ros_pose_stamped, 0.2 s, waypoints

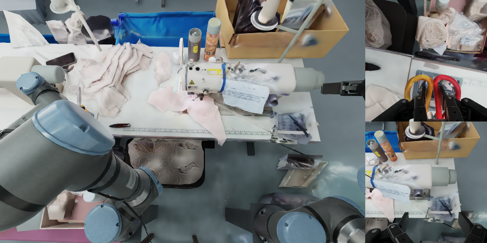R 376 -358 428, 49 0 -87, 1 -100 1, 88. L 403 552 64, 0 0 -100, -22 98 0, 27. Camera 75 52 911, 37 2 -93, 4 -100 -1
right_pose: {position: {x: 0.3765, y: -0.3581, z: 0.4277}, orientation: {x: 0.968, y: 0.006, z: 0.251, w: 0.004}}
right_gripper: {position: 0.0876}
left_pose: {position: {x: 0.4031, y: 0.5524, z: 0.0640}, orientation: {x: 0.111, y: -0.994, z: -0.002, w: 0.000}}
left_gripper: {position: 0.0269}

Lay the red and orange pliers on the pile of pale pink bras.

right_pose: {position: {x: 0.3765, y: -0.3580, z: 0.4275}, orientation: {x: 0.968, y: 0.006, z: 0.251, w: 0.004}}
left_pose: {position: {x: 0.3910, y: 0.4985, z: 0.0802}, orientation: {x: -0.084, y: -0.996, z: -0.002, w: 0.000}}
left_gripper: {position: 0.0001}
